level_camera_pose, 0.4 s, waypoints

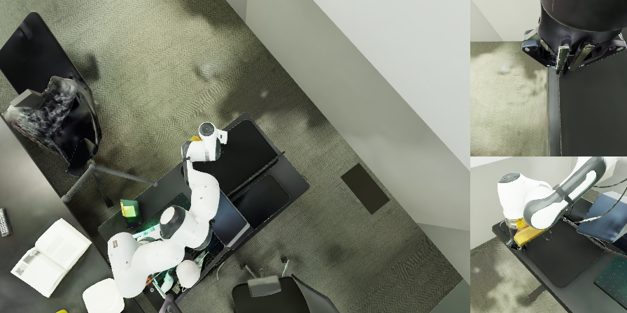R -120 1423 274, 0 100 0, 61 0 -79, 9. Camera 1442, 1 99 13, 100 -1 0
R470856318500600500561500421009

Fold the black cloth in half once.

R466843323499600500561500421000
